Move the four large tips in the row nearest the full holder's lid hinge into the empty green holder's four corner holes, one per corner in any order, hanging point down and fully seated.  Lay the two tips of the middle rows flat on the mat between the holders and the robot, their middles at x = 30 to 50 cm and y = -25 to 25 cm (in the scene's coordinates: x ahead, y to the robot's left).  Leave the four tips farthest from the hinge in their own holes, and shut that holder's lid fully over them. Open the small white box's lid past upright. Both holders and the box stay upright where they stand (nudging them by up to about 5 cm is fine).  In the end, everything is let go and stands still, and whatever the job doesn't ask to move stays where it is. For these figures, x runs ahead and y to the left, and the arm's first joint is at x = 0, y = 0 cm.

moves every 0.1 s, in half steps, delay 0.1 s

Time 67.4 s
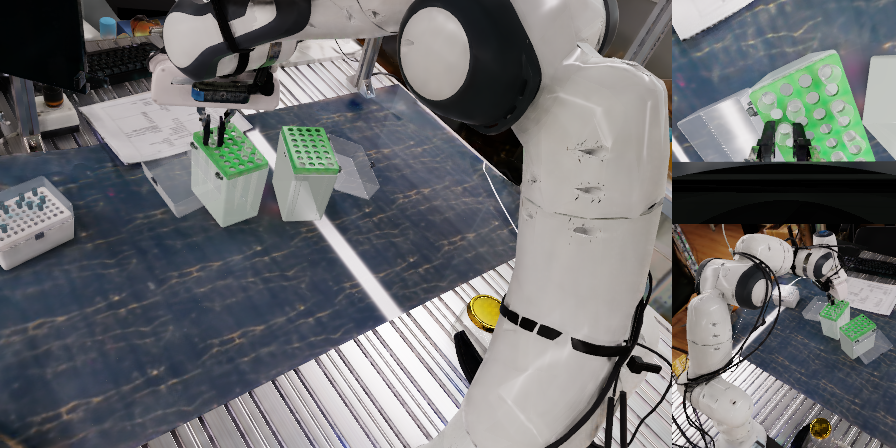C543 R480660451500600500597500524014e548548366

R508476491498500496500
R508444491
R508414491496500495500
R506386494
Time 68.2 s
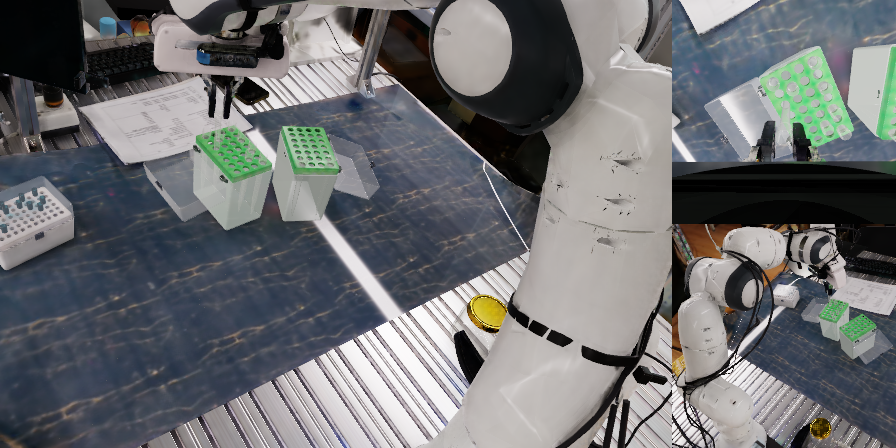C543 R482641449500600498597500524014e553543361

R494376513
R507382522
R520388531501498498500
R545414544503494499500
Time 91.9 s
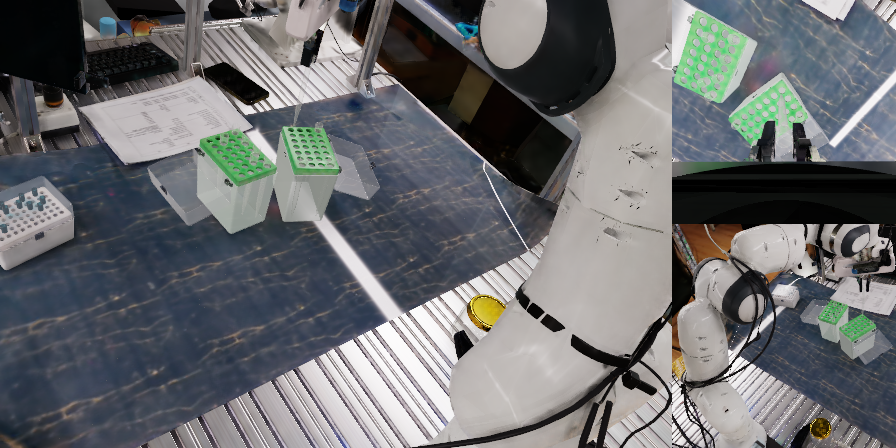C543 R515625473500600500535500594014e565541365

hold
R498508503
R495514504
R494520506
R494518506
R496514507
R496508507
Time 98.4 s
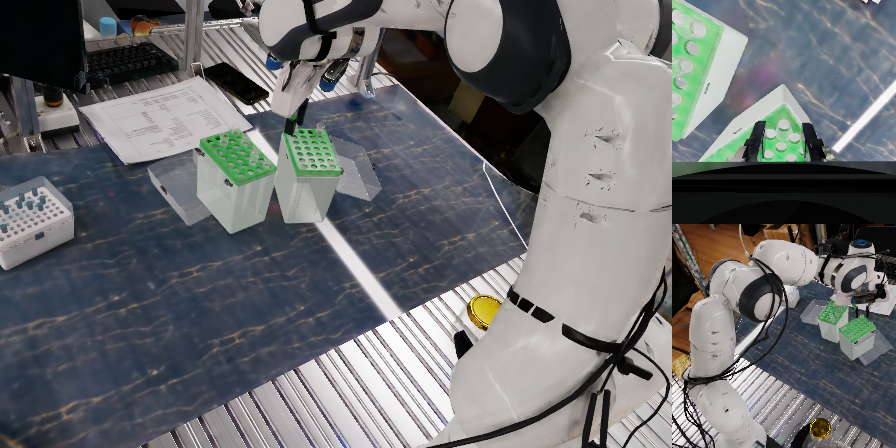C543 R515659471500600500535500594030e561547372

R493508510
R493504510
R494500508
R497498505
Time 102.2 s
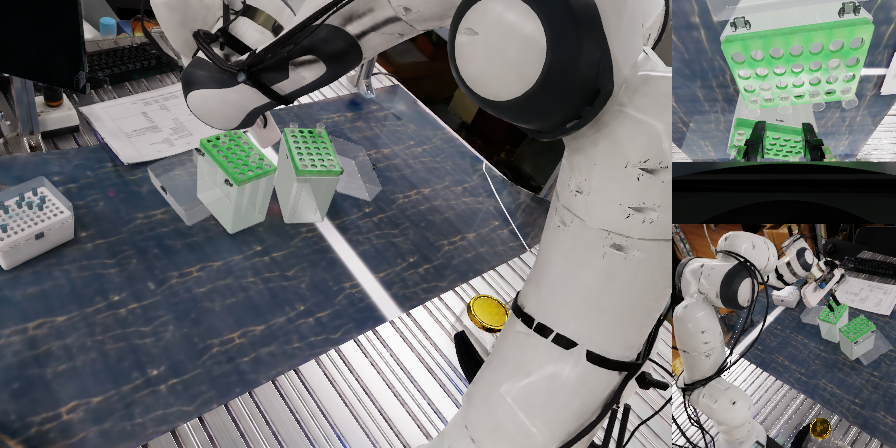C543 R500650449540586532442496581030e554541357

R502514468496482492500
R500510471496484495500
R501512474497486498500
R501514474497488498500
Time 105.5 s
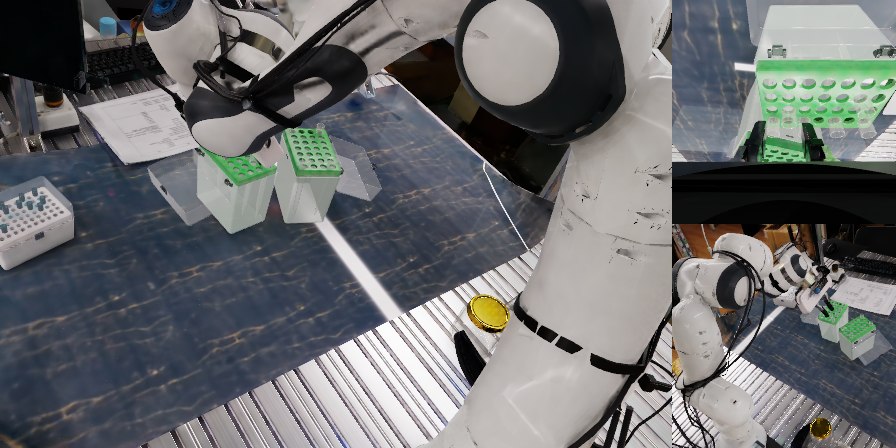C543 R500655443540585534434501575030e554540355

R497528505
R497522505
R497516505
R497510508504502498495
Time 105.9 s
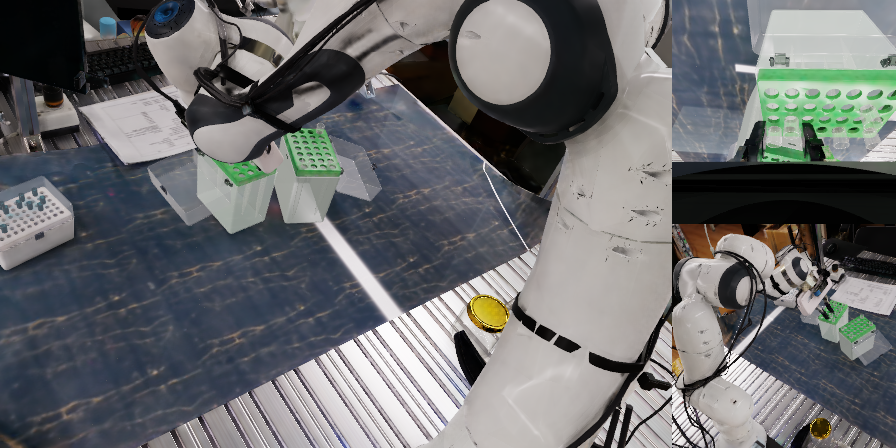C543 R500658443539586533434501575030e553540356

R497506508506502499495
R497504508506502499490
R497504508506502499490
R497504508506500499490
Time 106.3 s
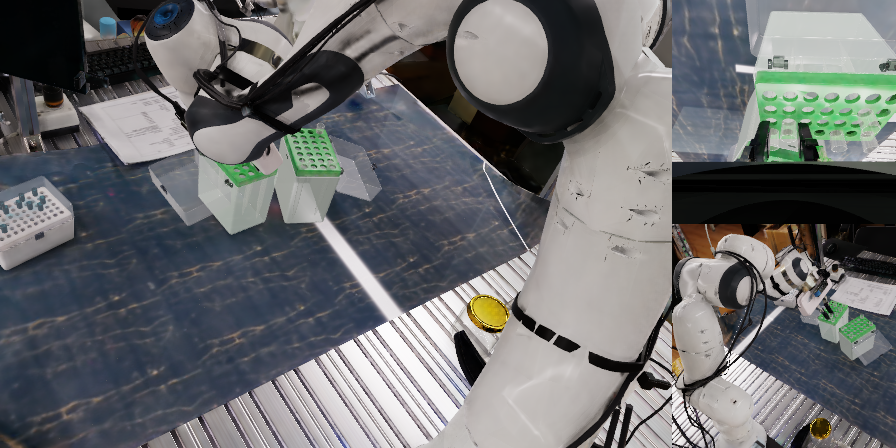C543 R500658443539586533434501575021e553541357

R497502508504500498491
R497500508503500499492
R498500506501500498493
R498500506500500500495
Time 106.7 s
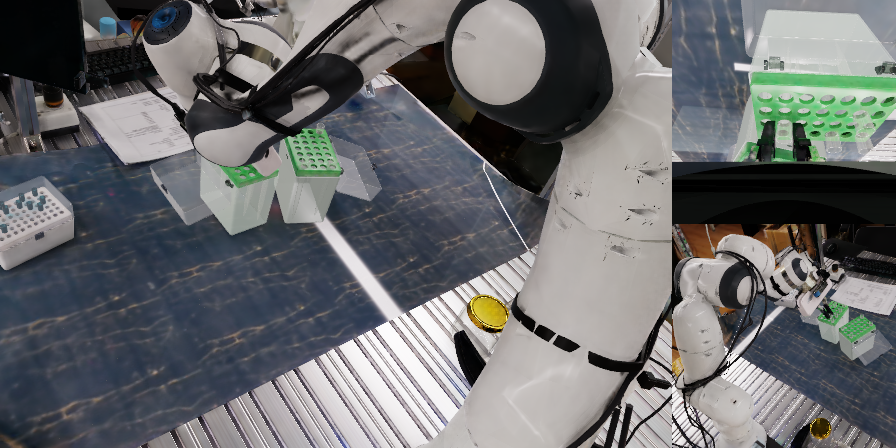C543 R500659443540585535434500575014e553541357

R499500504500500500495
R500490500498500499505
R502478497
R502448497497500498500
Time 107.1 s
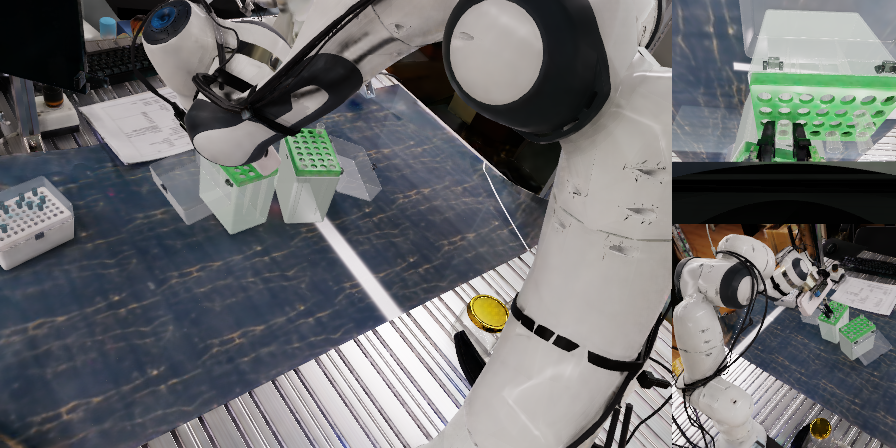C543 R500659444540585535434500575014e553541357

R503418495
R503390492495500497500
R503370485494498498500
R502362479493498500500
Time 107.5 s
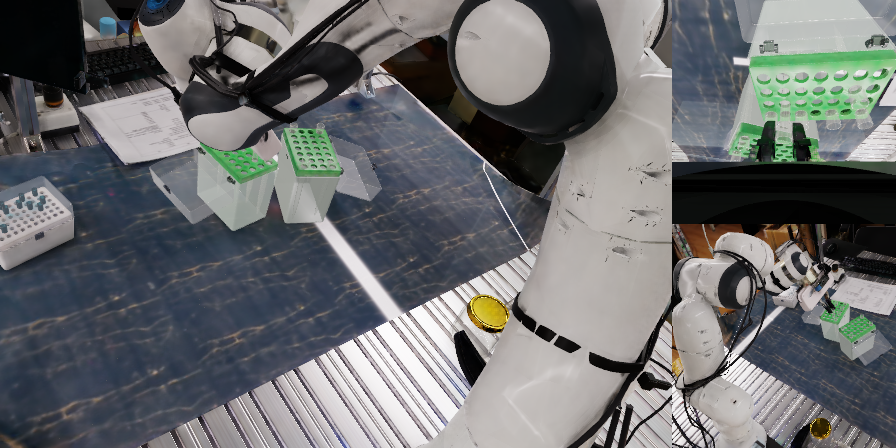C543 R500651446542583536435500576014e554540356

R502362475492498502500
R503366473489498502500
R503370473489498502500
R507382464486498510500
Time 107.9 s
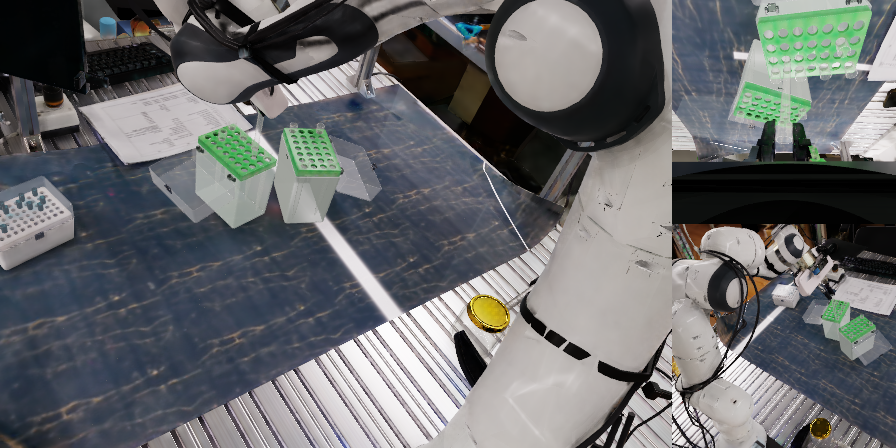C543 R499632447542583537435499576014e558536350

R513392456484500516500
R527422434478500526500
R542446420474502535500
R557480408469502542500
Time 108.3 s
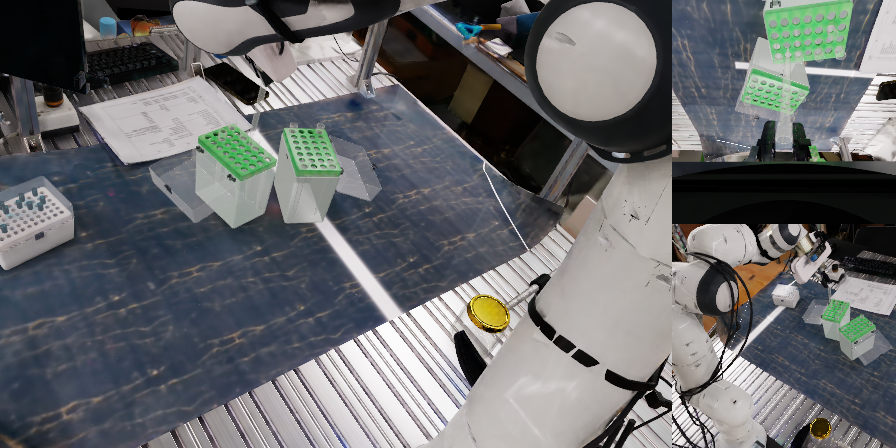C543 R499618444536587532436498577014e563533345

R566506402467502545500
R569524397468502548500
R568530394469502549500
R565532392469504549500
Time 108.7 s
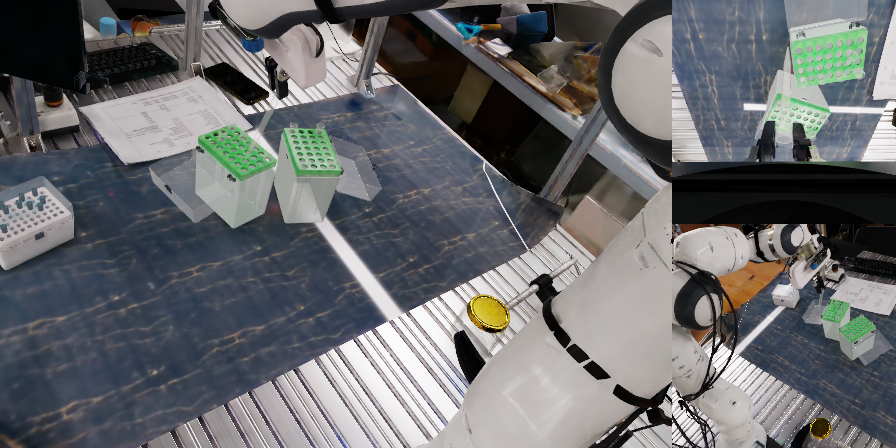C543 R505619434518597517440497580014e573530337

R563528391470504552500
R560530393472504553500
R556532395472504553500
R547546404475504551500
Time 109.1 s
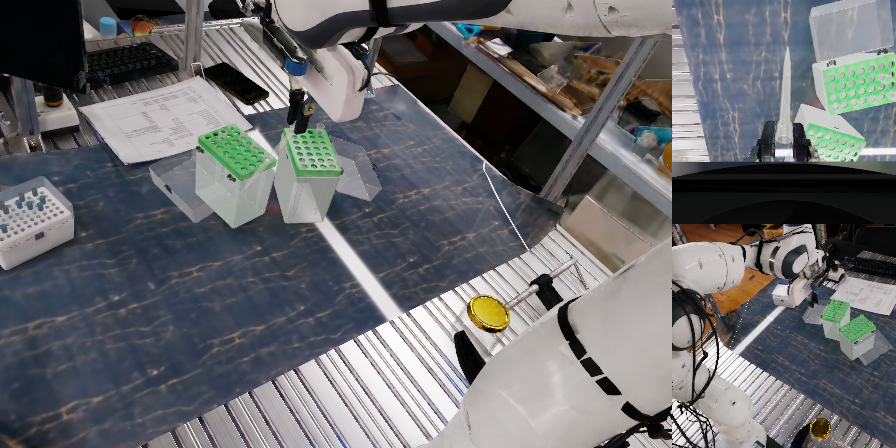C543 R513625423497600501445497583014e583529329

R539558413478502548500
R525554427482502541500
R517562435483502539500
R510566439484502538500
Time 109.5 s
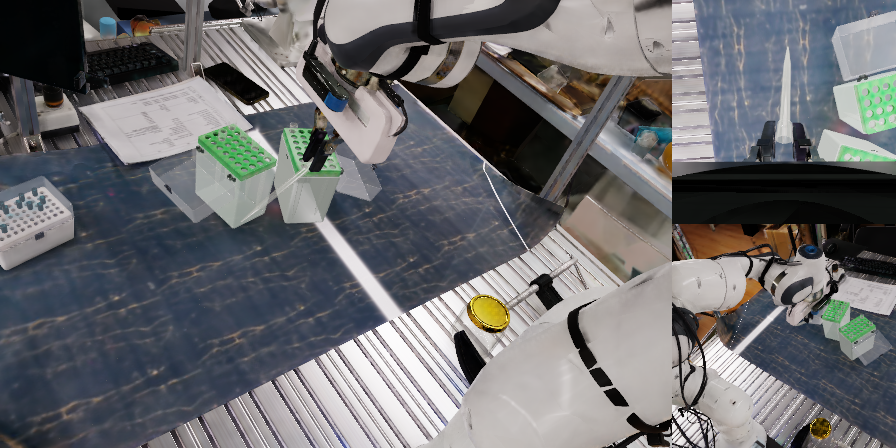C543 R520635415478597489448498586014e589529325

R509570443483502539500
R510576446483502539500
R511582452483504539500
R509584458485504536500
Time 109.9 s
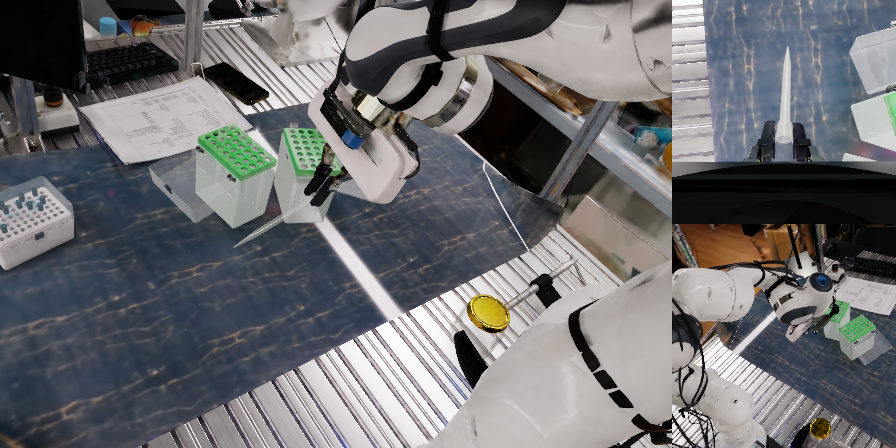C543 R523645408462591481450498587014e591529327

R510590461484504535500
R508592462484506535500
R509590465485506533500
R510590463482504534500
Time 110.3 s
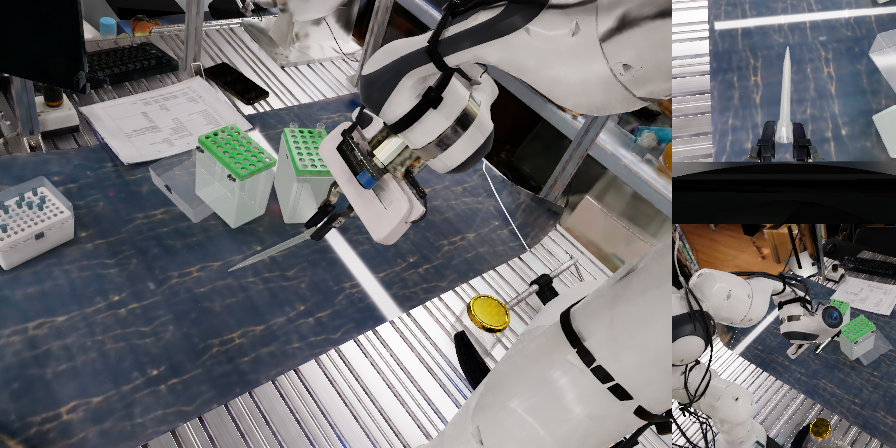C543 R525658403448581475454498589014e587529335

R508590462482504534500
R506588466482504534500
R505590474486506532500
R505586482488506528500
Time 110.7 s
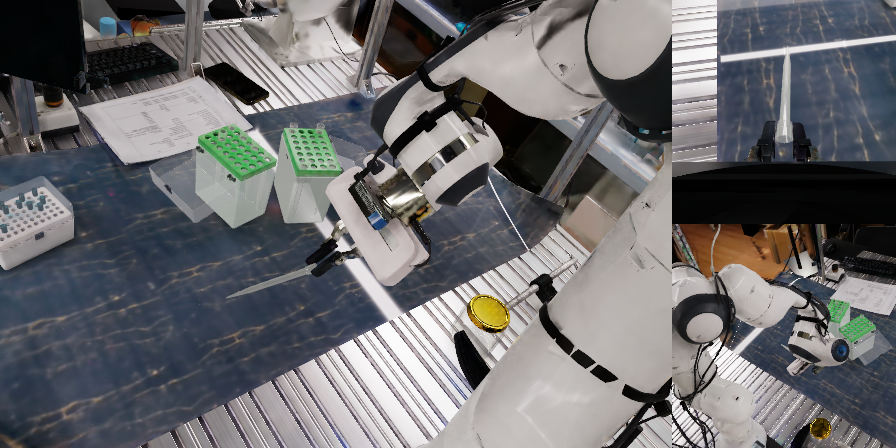C543 R528672397436570468456501590014e576532347

R505578489491506525500
R501556496494504520500
R496544499498504518500
R489534502502504516500
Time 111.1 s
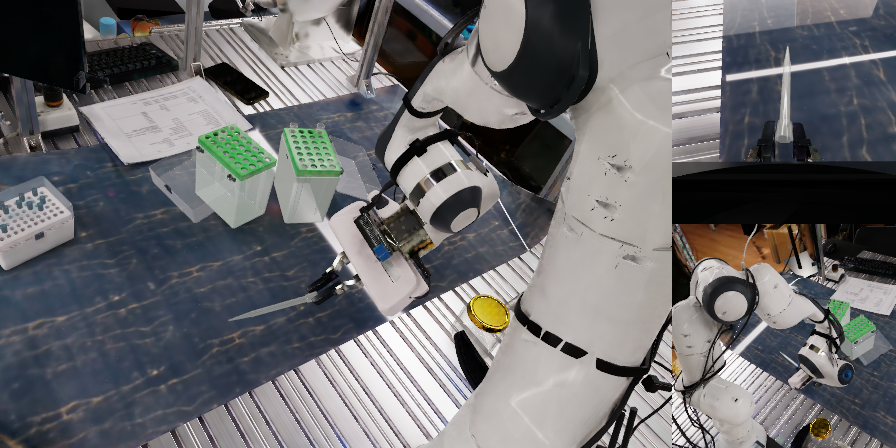C543 R531683394431562464456504590014e564539361

R484526502503506514500
R486522500504506512500
R487516501504506512500
R487512501506506513500
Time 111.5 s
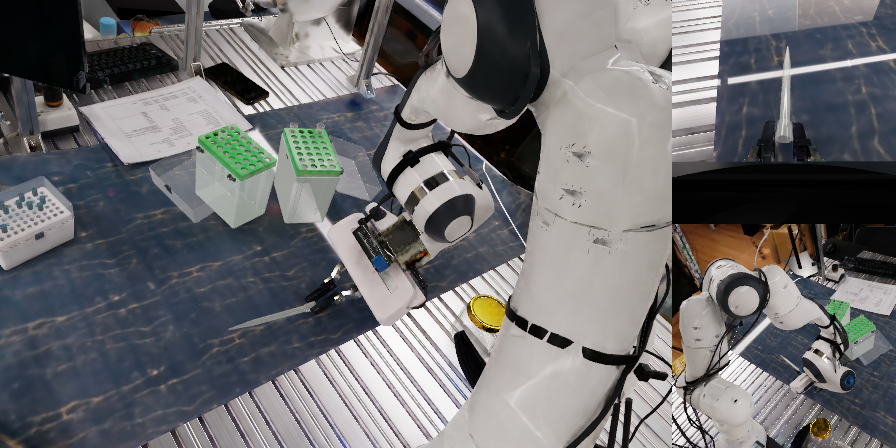C543 R531689393430560462456505590014e559543366

R487510501507506512500
R487512501507506512500
R487512501505506511500
R487508501505506511500
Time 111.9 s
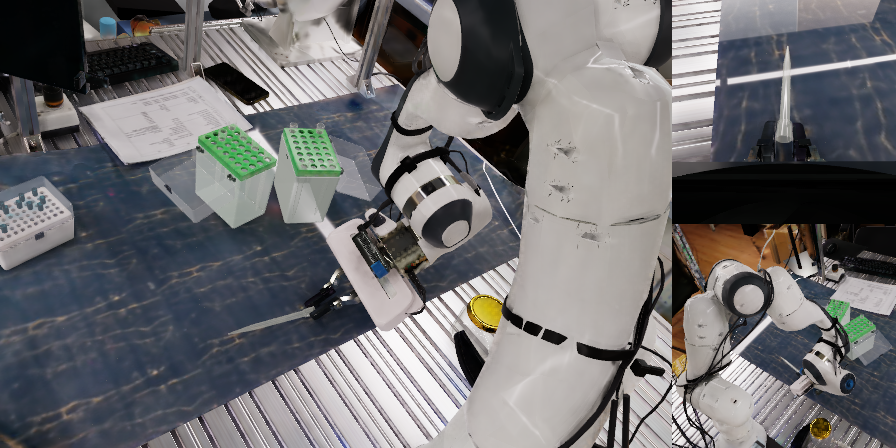C543 R531691393429560462456504590014e557545369

R489506502506506509518
R489504502506506509518
R486500503506506509511
R488498504506506509500
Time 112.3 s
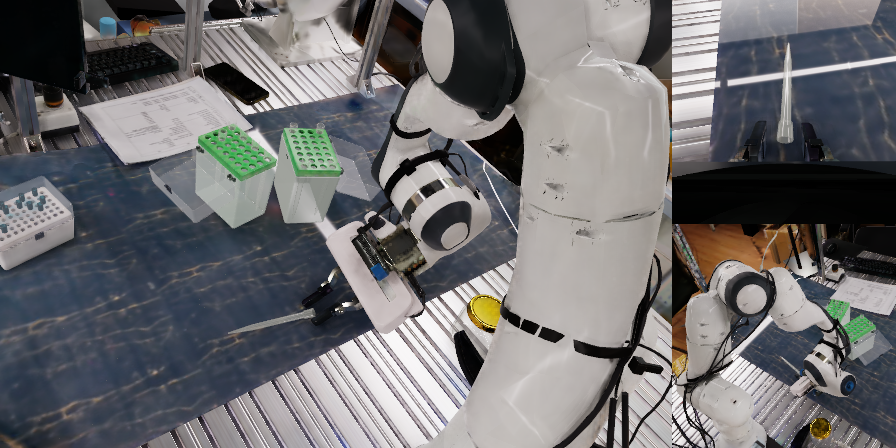C543 R531692392429559462456504590030e557547370

R488498504506506509500
R492498502506506506500
R494498498502504504500
R498498496
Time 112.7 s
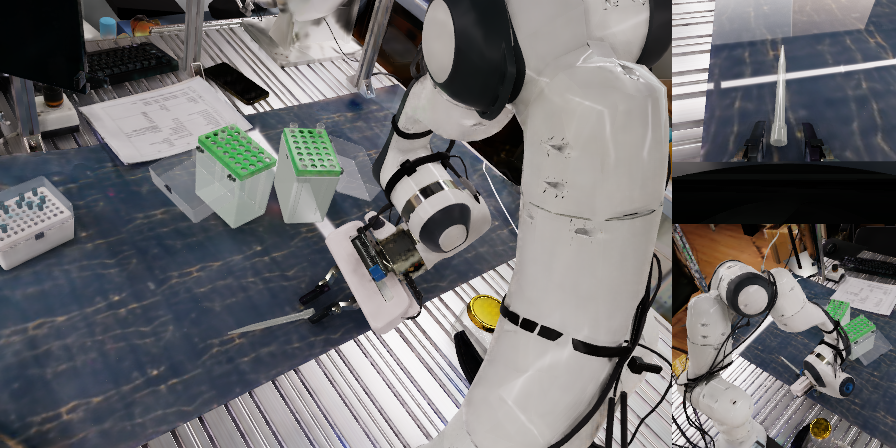C543 R530693394426558465458501591030e557547371

R500498493
R500498493
R500498493
R500498493
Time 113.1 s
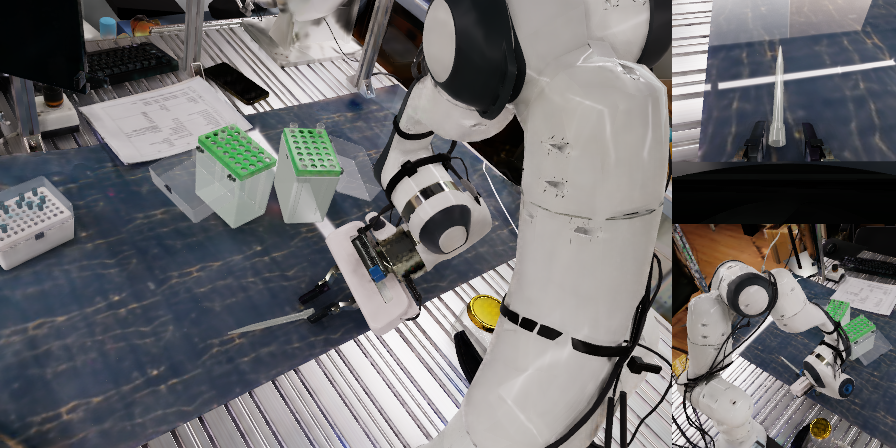C543 R530693394426557466458500591030e557547371

R501498496
R501498496
R501498496
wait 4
R501486498
R501474498
R496442507503498495500
R490408515504496493500
R478374533507494490500
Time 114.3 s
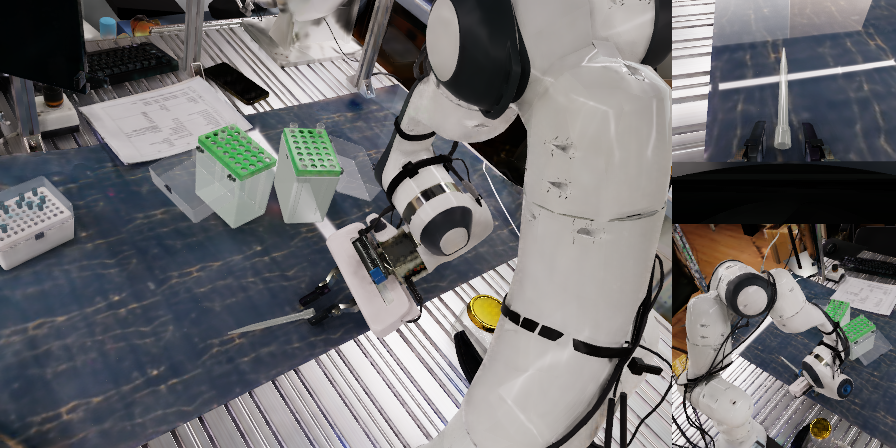C543 R530691393426558466458500591030e559545369

R466348547508492488500
R458336556509494487500
R455336559510494485500
R456342562510494485500
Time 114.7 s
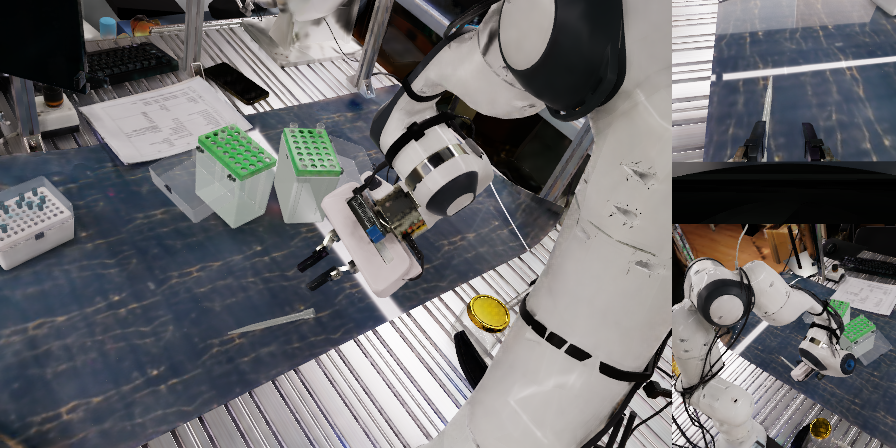C543 R525674399431563464454500589030e569535355

R458348566510494485500
R454366575508492484500
R449382584509492482500
R444420590508492481500
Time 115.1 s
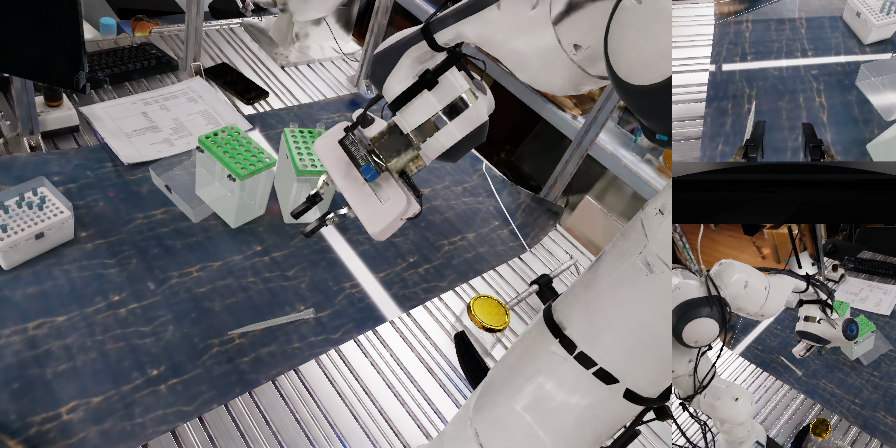C543 R519654407436569466451498587030e580530343

R442452591505492482500
R447478587503492481500
R449502591502492479500
R447514597500492478500
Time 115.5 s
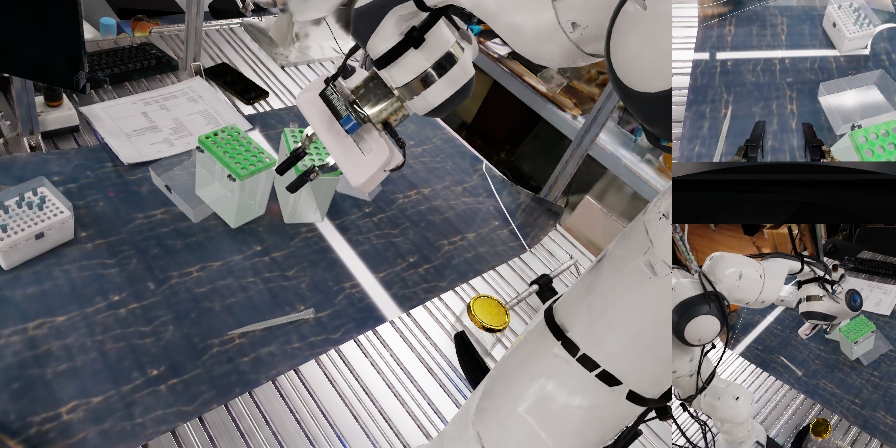C543 R510644418439573468449495586030e578531343

R444518602500492478500
R440518604500490478500
R437516605502490479500
R437514605502492479500
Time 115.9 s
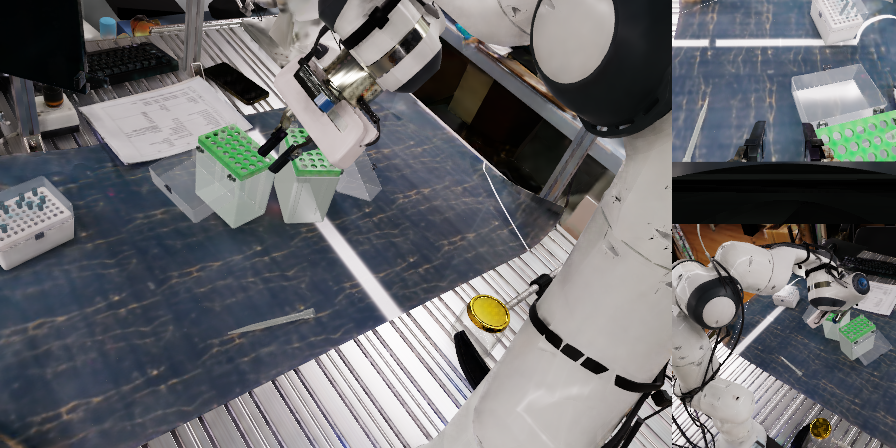C543 R502646429445577468446496584030e568534351

R437512605502492479500
R441512602502492479500
R447512597501492481500
R461510580499494483500
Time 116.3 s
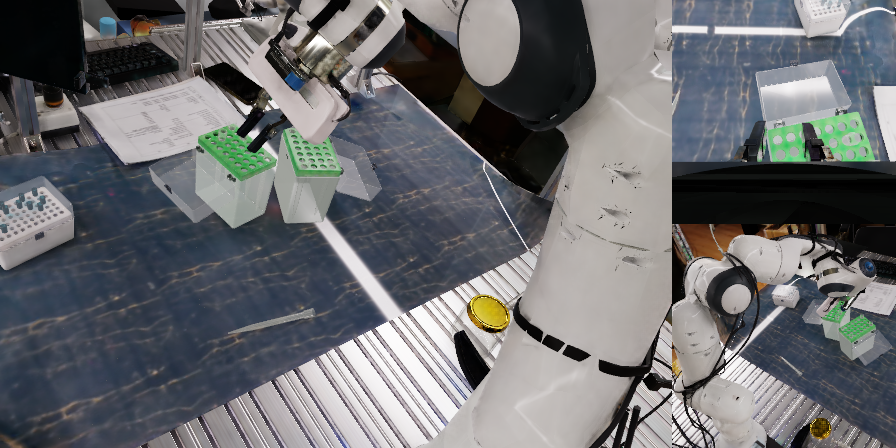C543 R493647441450581469443496582030e558540359

R470514569498496484500
R478516562499496487500
R482516555499498487500
R484514549499498487500
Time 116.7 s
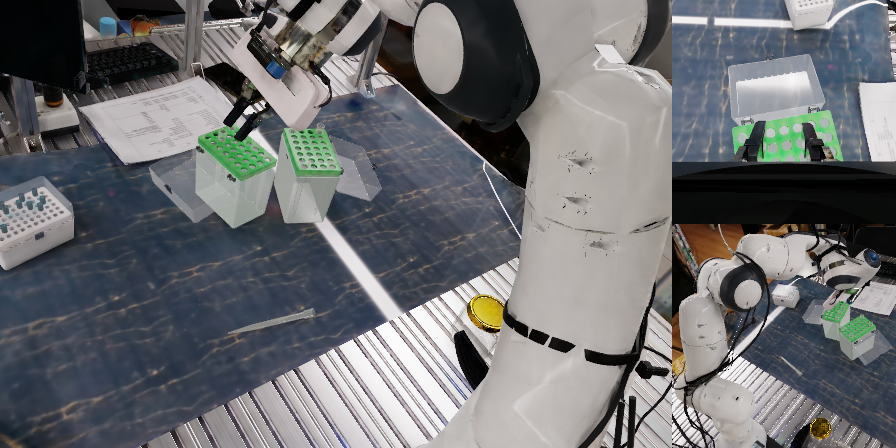C543 R488650448453582469441497581030e552545365

R487512544498498489500
R488510540498498489500
R492506533498498489500
R494506530497500491500
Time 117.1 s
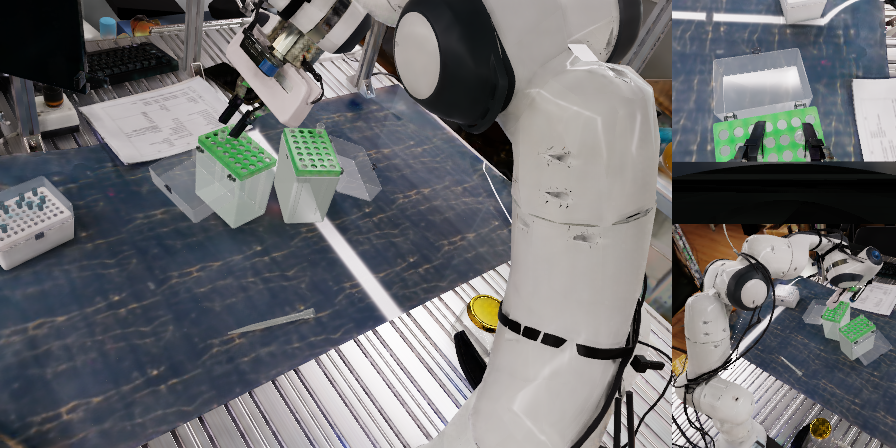C543 R485652452454583470441497581030e550548367

R497508527497500491500
R497512527497500491500
R497512527497500491500
R496508524497500491500
